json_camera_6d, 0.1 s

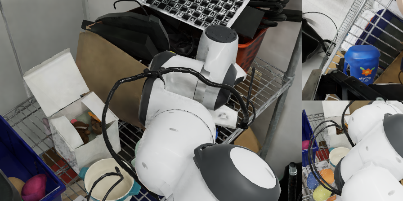R 137 68 1205, -3 61 79, -97 -19 12, 89. Camera 1030, 0 -65 -76
{"arm": {"position": [0.137, 0.068, 1.205], "rotation": [-0.225, 0.768, -0.600, -0.974, -0.194, 0.117], "gripper": 0.089}}

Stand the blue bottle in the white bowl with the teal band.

{"arm": {"position": [0.149, 0.085, 1.238], "rotation": [-0.248, 0.785, -0.568, -0.969, -0.206, 0.140], "gripper": 0.089}}
